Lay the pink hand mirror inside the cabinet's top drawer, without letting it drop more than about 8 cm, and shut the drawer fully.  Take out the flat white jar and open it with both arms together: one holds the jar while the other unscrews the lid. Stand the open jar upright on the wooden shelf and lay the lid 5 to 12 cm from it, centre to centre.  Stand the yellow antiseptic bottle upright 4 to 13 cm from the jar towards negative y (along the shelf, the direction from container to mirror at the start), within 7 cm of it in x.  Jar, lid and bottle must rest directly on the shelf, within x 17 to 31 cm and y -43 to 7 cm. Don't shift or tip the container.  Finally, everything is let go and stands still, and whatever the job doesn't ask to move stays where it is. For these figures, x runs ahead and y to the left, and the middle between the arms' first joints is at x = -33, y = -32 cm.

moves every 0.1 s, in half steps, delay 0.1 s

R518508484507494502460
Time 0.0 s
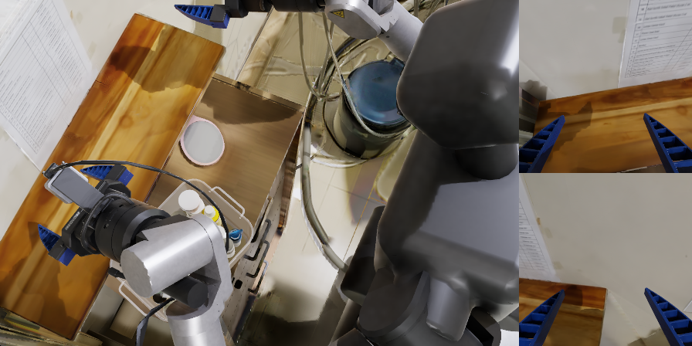C570 R467739425406527522523501597102e583760400 L424740325429557541552502586102e496734247

R533514466512488504460
R548526455515484501460
R551528452518484503460e597498500
R553528451518484503468e601492499
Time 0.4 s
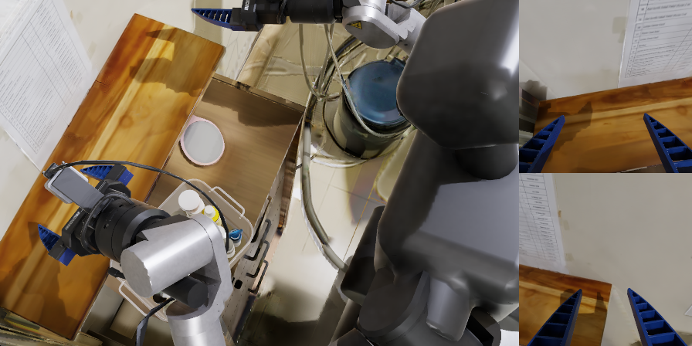C570 R473740418404522516515493599050e594761399 L424740325429557541552502586102e496734247

R534524468510490499483
R534522468509490501500
R543520457515484506500
R553532451518482503500
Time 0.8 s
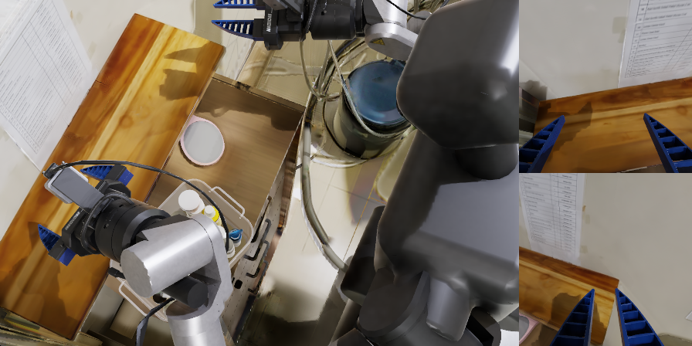C570 R480743411402519511508484598026e607760398 L424740325429557541552502586102e496734247

R535524472510490499500
R534522468508490499500
R543518457514486504500
R553530449518482503500
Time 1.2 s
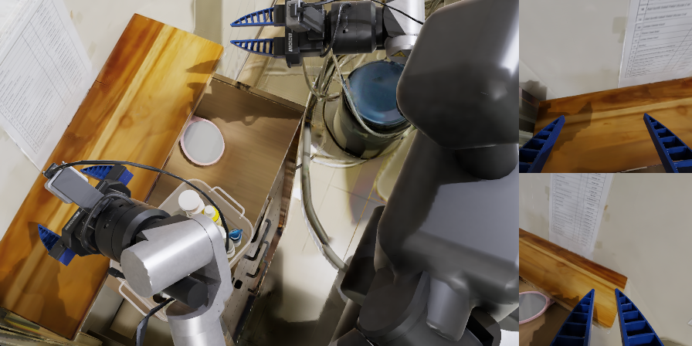C570 R488747404401515503499475597026e621755398 L424740325429557541552502586102e496734247

R534524468510488499500
R536524467508490499500
R543520457514486504500
R554532446517482501500
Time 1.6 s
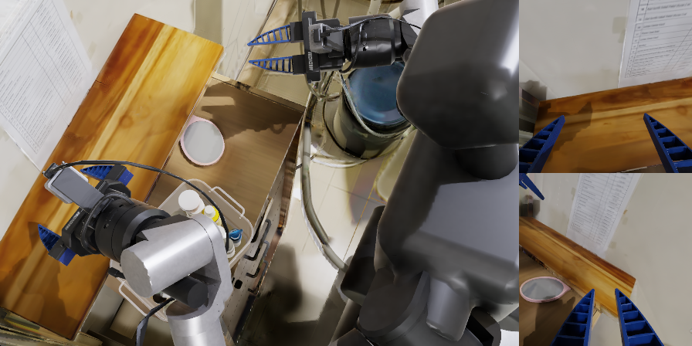C570 R495750396401513495491465593026e632748399 L424740325429557541552502586102e496734247

R534522468510490499500
R534524468511490501500
R540522455516484505500
R549536450515482501500
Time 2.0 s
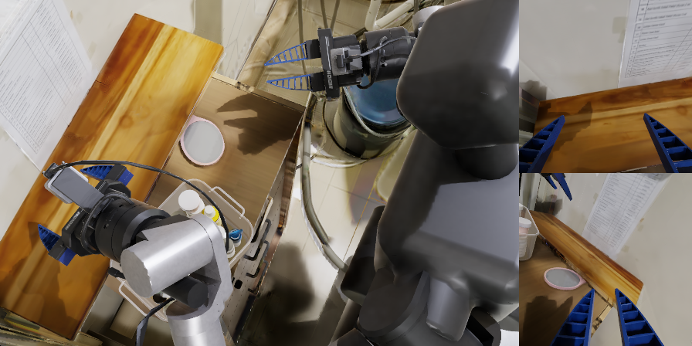C570 R503753388401511487484455588026e640739401 L424740325429557541552502586102e496734247

R545538450517482501500
R544542448519482500500
R538538454517484501500
R533542453517482501500
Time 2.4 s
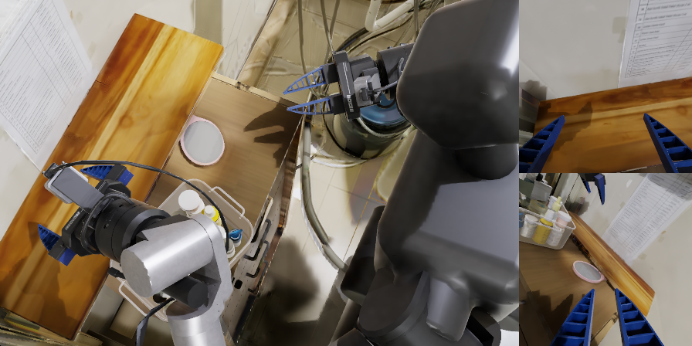C570 R513760377404511475473442577026e644731405 L424740325429557541552502586102e496734247

R530546450520480502500
R524540458518484503500
R516542459518484503500
R512552454520480502500e471512528
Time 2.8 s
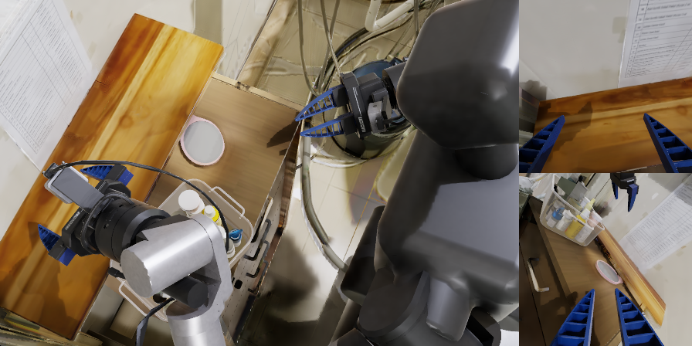C570 R518767369407513466467433566026e644729408 L424740325429557541552502586102e496734247

R511544463518484503500e473510528
R505546465518484503500
R498556461520482502500
R495550466520484502500
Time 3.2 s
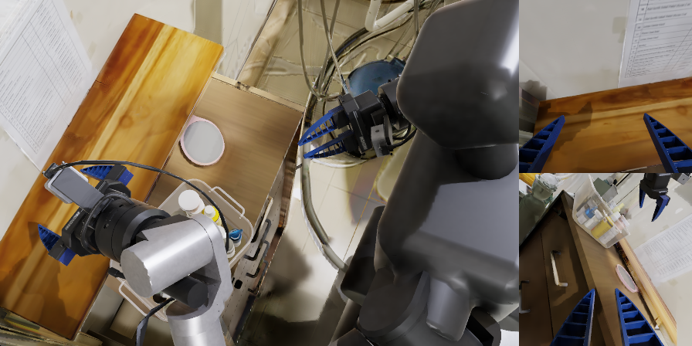C570 R519778360412517456461423550026e638733412 L424740325429557541552502586102e496734247

R493550465520486502500
R491554465520486502500
R491550467517486501500e458526512
R494528481509490501500e470514512
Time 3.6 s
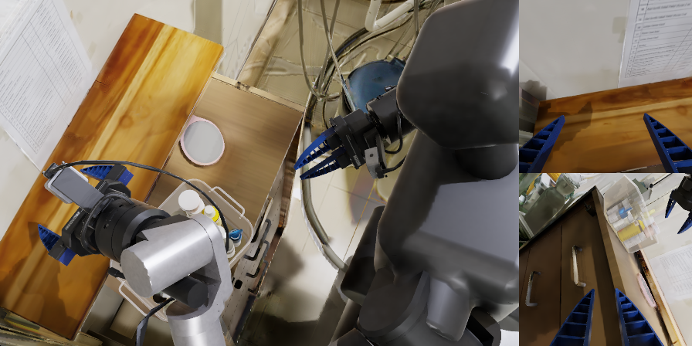C570 R518787354416522451458417536026e632738413 L424740325429557541552502586102e496734247

R496524482507492502500
R497528484511492501500
R496526482508494499500
R496520487507494502500
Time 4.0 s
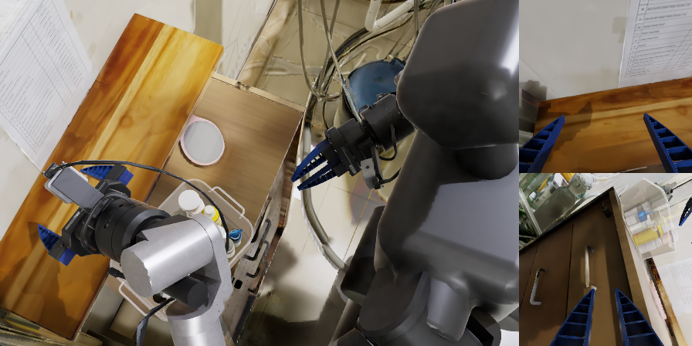C570 R517794350419525447456414526026e627741415 L424740325429557541552502586102e496734247

R498518488507494502500e481508506
R497514490506496500500
R499512490504496499500
R499514490504496501500
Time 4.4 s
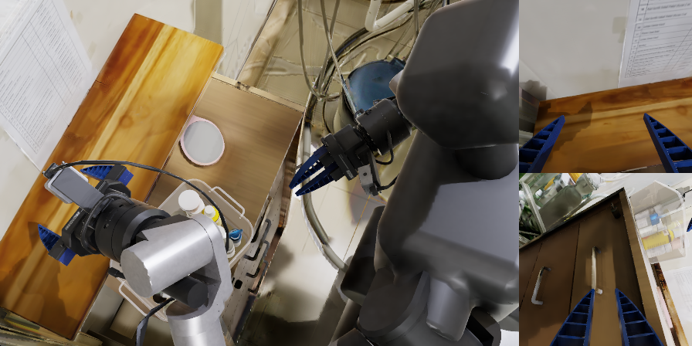C570 R516797348421527446456413520026e624743415 L424740325429557541552502586102e496734247

R499514490504496501500
R498510492
R499504496
hold
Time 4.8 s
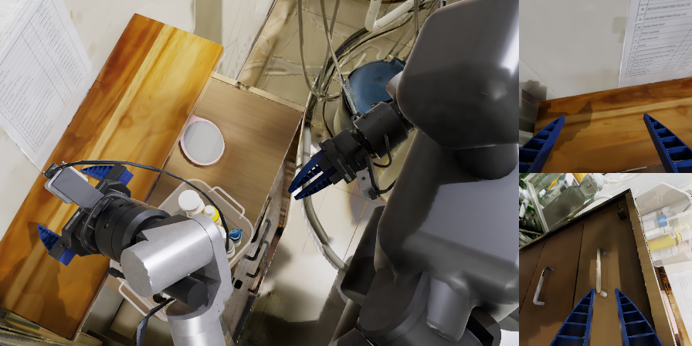C570 R516799347422528445456412518026e622744415 L424740325429557541552502586102e496734247

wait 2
R491508492
R481514487
R468522481
R465524478
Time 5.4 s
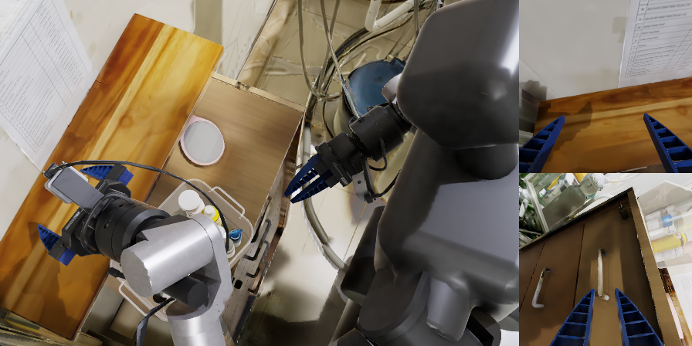C570 R514801345422528445456412518026e620746413 L424740325429557541552502586102e496734247

R476516485
R479512486
R479512486
R478510484
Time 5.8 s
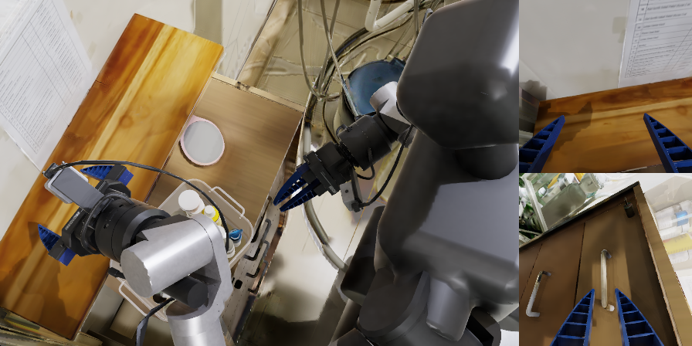C570 R508805342422528445456412518026e616751410 L424740325429557541552502586102e496734247

R487508492
R489504493
R489504491
R486504490
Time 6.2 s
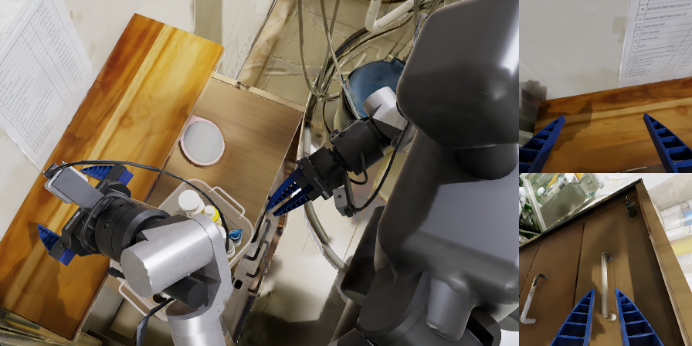C570 R506806340422528445456412518026e613753409 L424740325429557541552502586102e496734247

R489504491
R489504491
R489504493
R494502496503498501474
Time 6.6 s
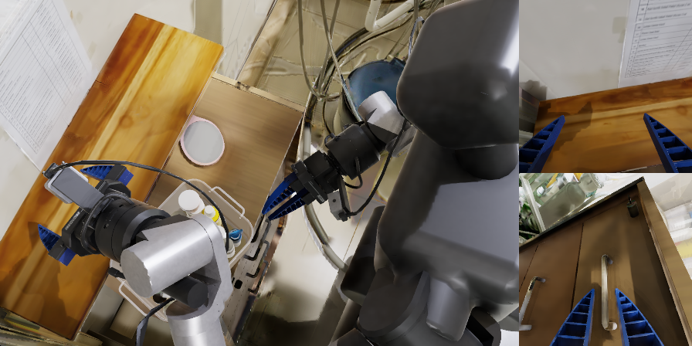C570 R503807338422528445456412518026e611755407 L424740325429557541552502586102e496734247

R497502499503498501474
R500502500500500500487
R500500500500500500492
R500500500500500500492
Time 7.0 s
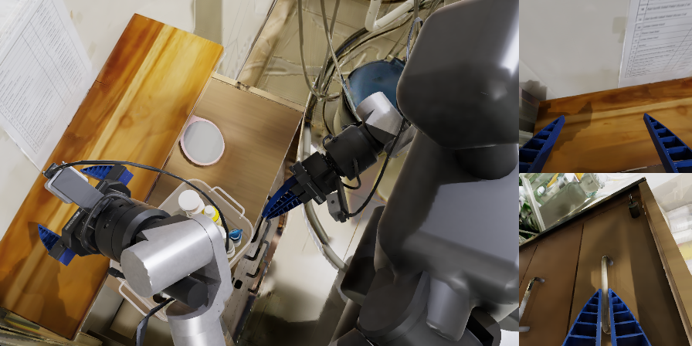C570 R503807338422528444456412517008e610755407 L424740325429557541552502586102e496734247

R500500500500500500492
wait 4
R513500496499500496492
R524500490498500492492
R545500483494500487492
R556500479492500484492
R561502476492500482492
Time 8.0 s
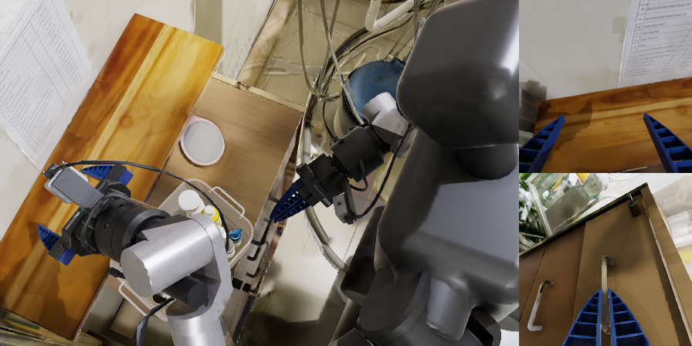C570 R508807336424532444451415518008e614754407 L424740325429557541552502586102e496734247

R561502476492500484492
R561502476492500484492
R563502475492500482492
R556502479492500484492
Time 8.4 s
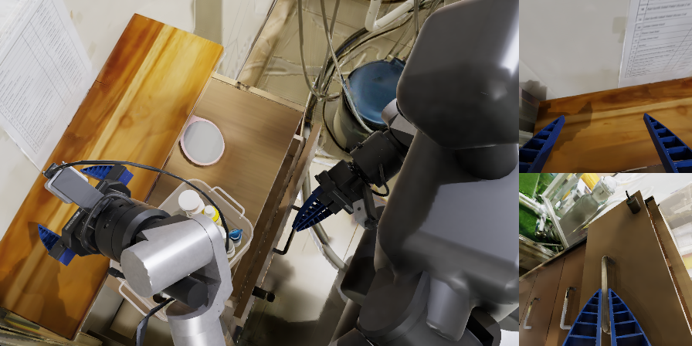C570 R518807332427537443443421522008e621751406 L424740325429557541552502586102e496734247

R551502481496500487492
R530502488498500492492
R513502496
R504502499499500498515
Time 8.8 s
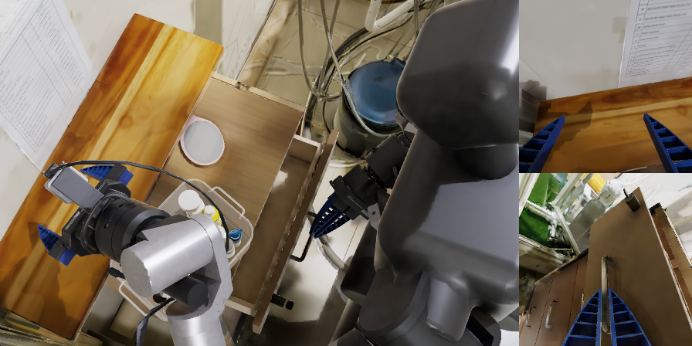C570 R526807329430541441437427524008e627749405 L424740325429557541552502586102e496734247

R504502499499500498515
R504502499499500498512
hold
hold
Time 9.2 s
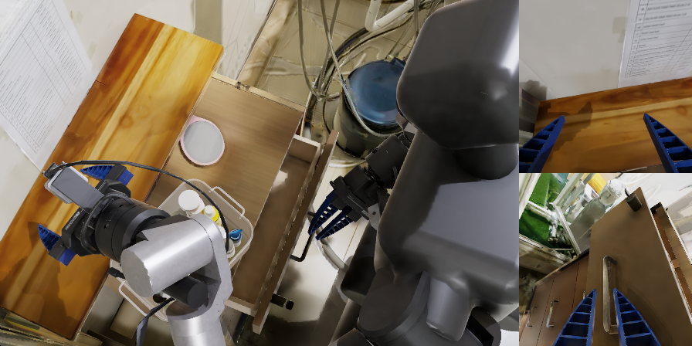C570 R527808329430541441436427524022e627749405 L424740325429557541552502586102e496734247

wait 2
R508496504496500493500
R515490506491498486500
R522480510489496480500
R525472511487496475500e492472545
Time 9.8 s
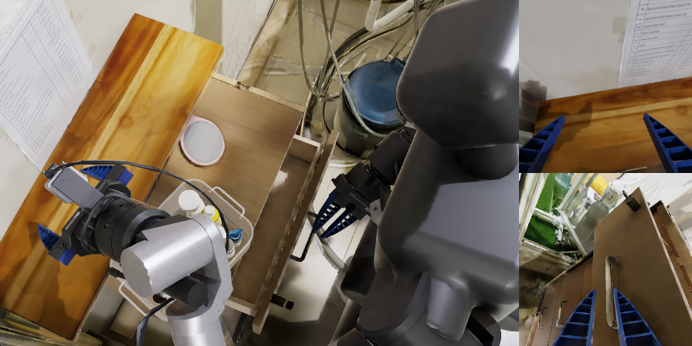C570 R529807329434544439430434528022e626746409 L424740325429557541552502586102e496734247

R521466514486496471500e486470549
R513460519487496473500
R500450525489498472478
R490442528491498471478
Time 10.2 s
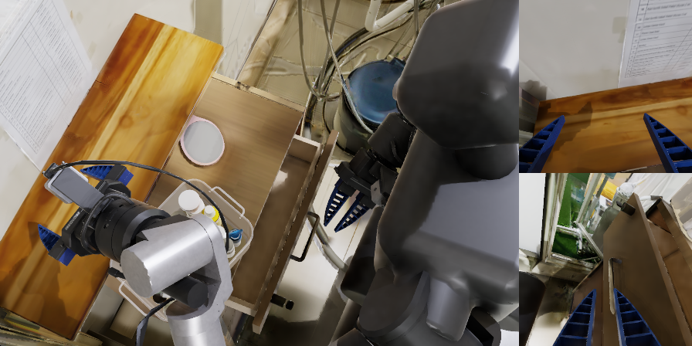C570 R535800332447551432417456533016e622740419 L424740325429557541552502586102e496734247

R477432533491500473489
R473430534493500473500
R468430536496500474500
R466430537498500473500
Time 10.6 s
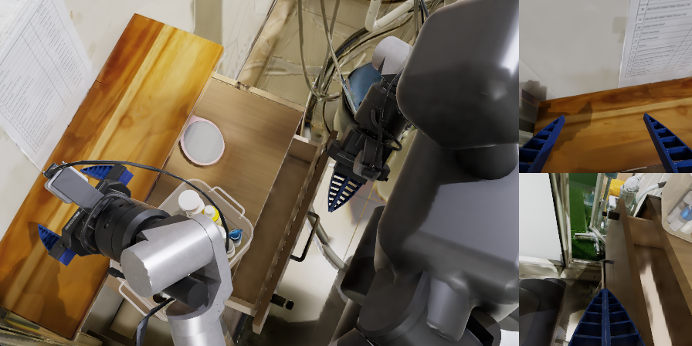C570 R533788337460557428409480536000e612734429 L424740325429557541552502586102e496734247

R454458540511500477500
R444482541524502484500
R441512532527502491500
R443536525528500495500
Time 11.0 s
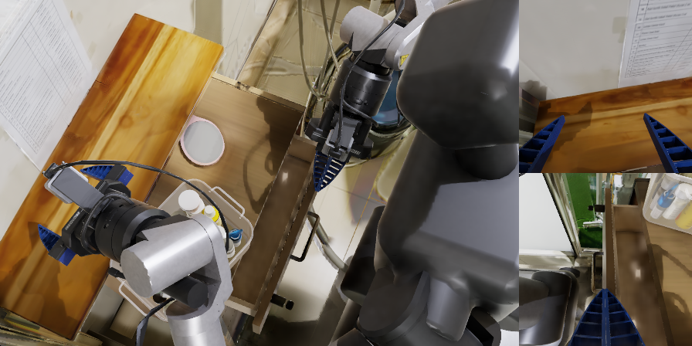C570 R526783345470570435407494536000e597730434 L424740325429557541552502586102e496734247

R466528511516500497500
R476534504
R481558506
R489548506501502497500
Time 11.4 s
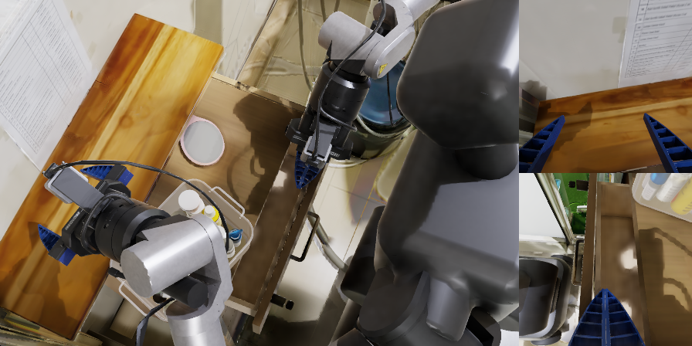C570 R519788348471576442407491535000e589734432 L424740325429557541552502586102e496734247

R515520495499502485500
R539506485496500476500
R561504476496498468500
R568502471495498466500
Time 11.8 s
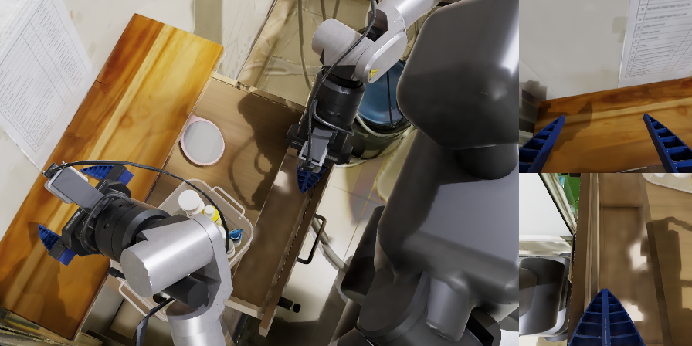C570 R521794347476578441407499537000e587736431 L424740325429557541552502586102e496734247

R546500479498496480500
R546498479496496480500
R557498475495498472500
R549500477496498476500
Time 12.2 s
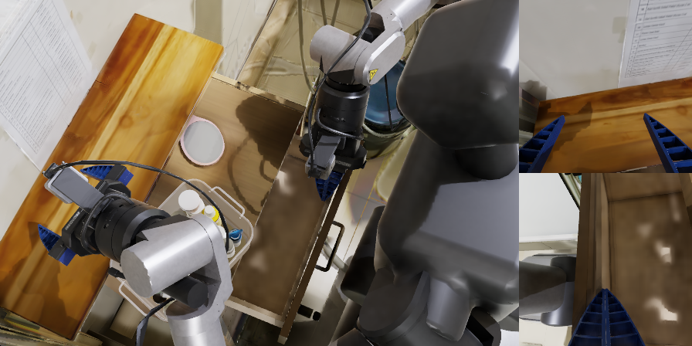C570 R531795344491579439408517536000e585736430 L424740325429557541552502586102e496734247

R542500482498498486500
R541500484499500492500
R532486494498498492500
R511472507
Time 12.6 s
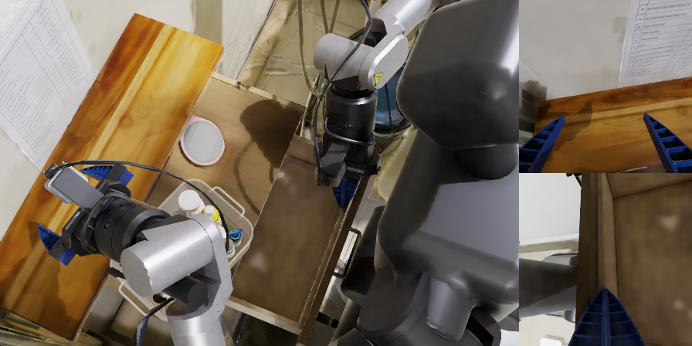C570 R542794339502578438411531535000e585736430 L424740325429557541552502586102e496734247

R480452523501494510500
R471436526502486520500e480446530
R470434525502480527500e478442530
R468440525503478528500
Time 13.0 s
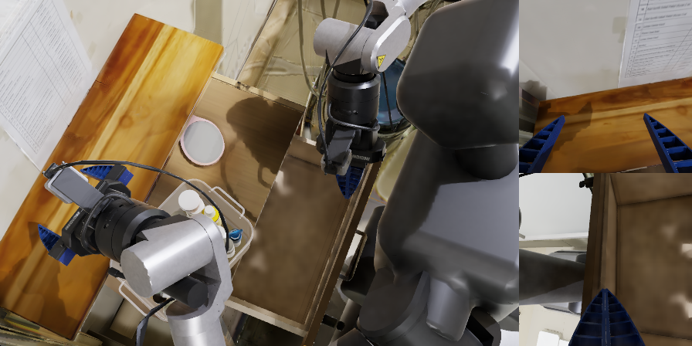C570 R541784343503578437407525528000e583731433 L424740325429557541552502586102e496734247

R482466514503488516500
R489488506502498506500
R496498501
R496498501
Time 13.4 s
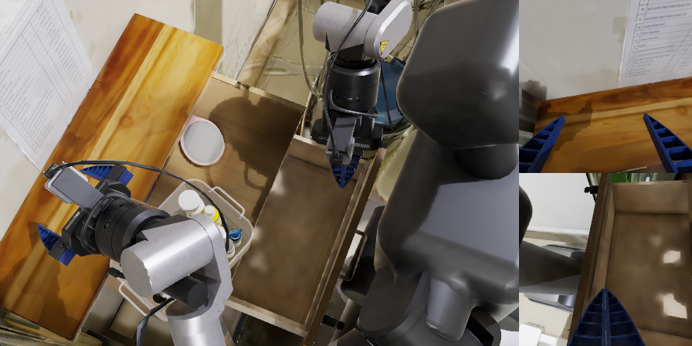C570 R538779345500579439404517521000e581725436 L424740325429557541552502586102e496734247

R496498499
R496498499
R496498499
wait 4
R485494505505492503540
R471490509508486506540
R450482514513478508540
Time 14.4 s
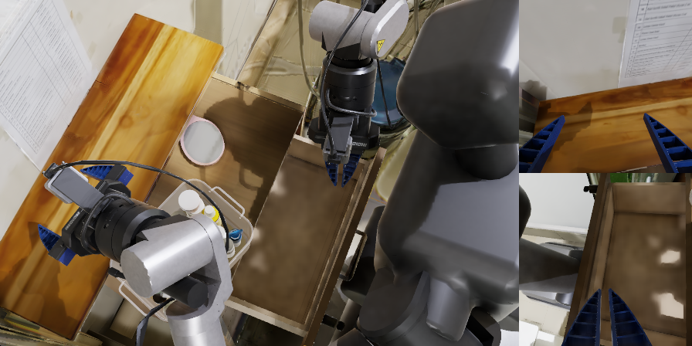C570 R536778346501580440403514518019e578724435 L424740325429557541552502586102e496734247

R441480519516472510540e414456488
R458484512511482507540e442452498
R457486516513484506540
R447484519515476508525
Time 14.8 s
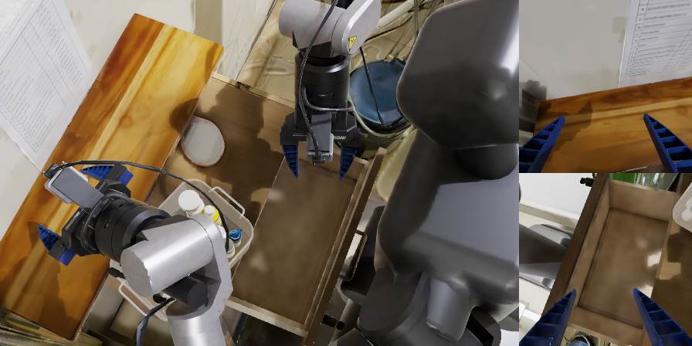C570 R527774348504584446400508505073e566719434 L424740325429557541552502586102e496734247

R431478521518472511511
R433480520518470509500e429438471
R433482520518470509500e435432469
R430484525520472510500
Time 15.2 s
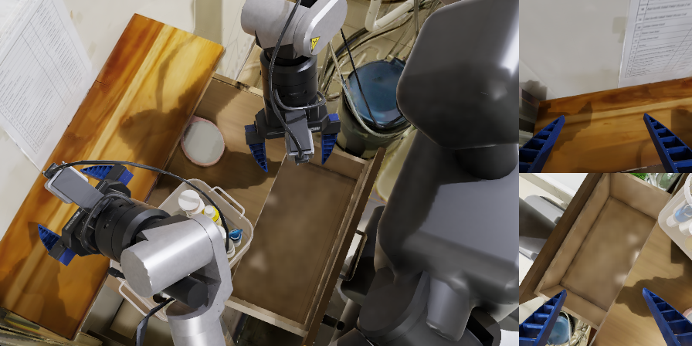C570 R516771352509590457401502486098e553712429 L424740325429557541552502586102e496734247

R433488522518472511500
R433490520518472511500
R435494521518472509500e454450456
R433496522518470509500e458446455
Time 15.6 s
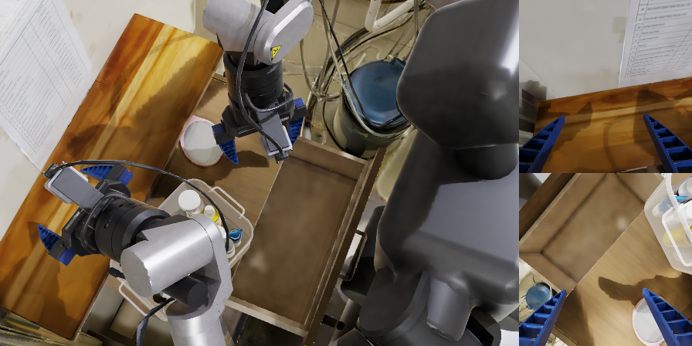C570 R500768357508596472408497462098e542703419 L424740325429557541552502586102e496734247

R432500529520472510500
R434502524520472510500
R441502519518476509500
R451502516515480506500e476468458
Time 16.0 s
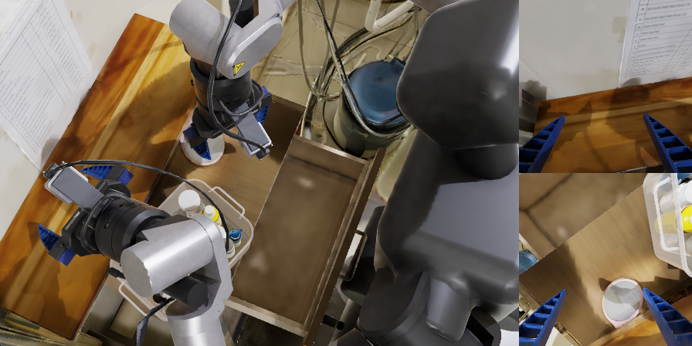C570 R486767361505599487418497443098e534696410 L424740325429557541552502586102e496734247

R461502515512484504500e482464466
R475502514509492503500
R482502510507492502500
R482502508505490503500
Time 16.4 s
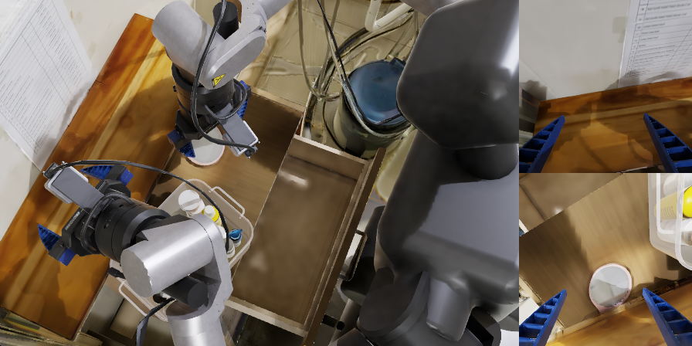C570 R480768363503600493424498435098e531691405 L424740325429557541552502586102e496734247

R480502509505492503500e494472481
R484502508505494503500e496468480
R484500516509494503500
R487502511507494502500
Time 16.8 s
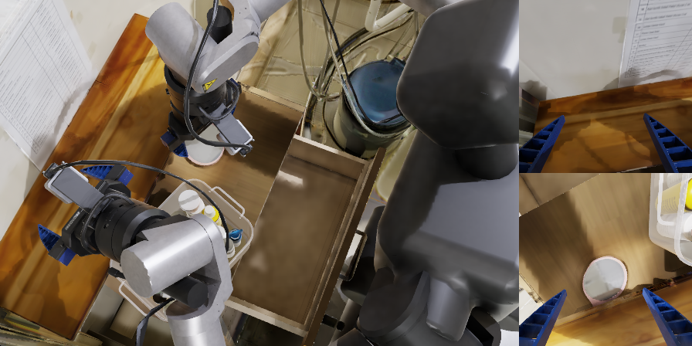C570 R476768364501600497429499430098e530687401 L424740325429557541552502586102e496734247

R487504506505494503500
R487502506504494501500e497478484
R493502504e498478486
R495498510
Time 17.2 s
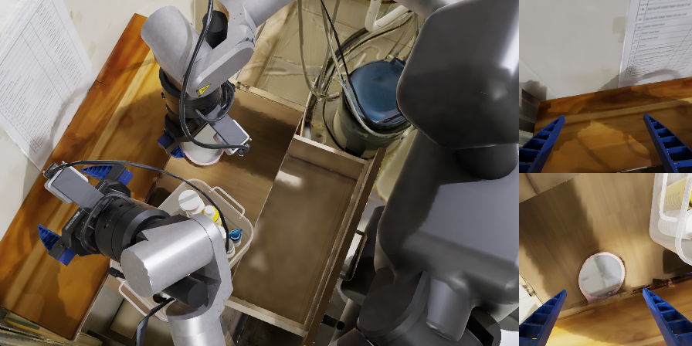C570 R474768364501600498432499427098e529686398 L424740325429557541552502586102e496734247

R502502506
hold
hold
hold
hold
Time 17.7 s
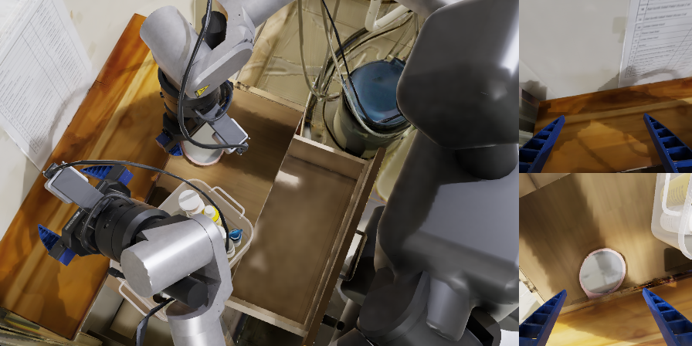C570 R473768366500600500432500426098e529685397 L424740325429557541552502586102e496734247

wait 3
R502514499
R503530501
R505546503
R506554500
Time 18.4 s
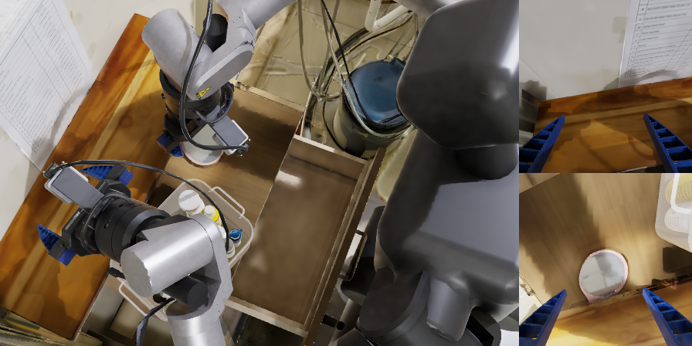C570 R473772366500600500432500427098e529686398 L424740325429557541552502586102e496734247

R504550499e496512495
R504544499e496510493
R499530503
R500524500
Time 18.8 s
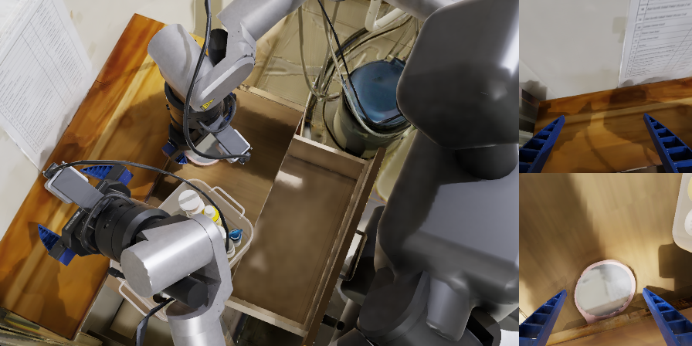C570 R474781366500600500432500427098e528689397 L424740325429557541552502586102e496734247

R500514500
R500506500
R498502501501500502460
R500502500500500500460
